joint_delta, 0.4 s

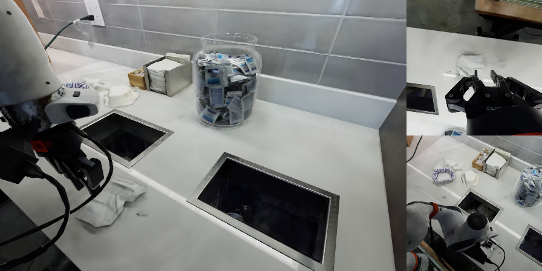R joints -30 -10 -3 -161 -7 154 -39, 319 -217 38, 1 -7 -100, -19 98 -7, 44. Camera 245 -575 381, 64 46 -61, 58 -82 -1

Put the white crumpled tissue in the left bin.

R494533510502470538543501
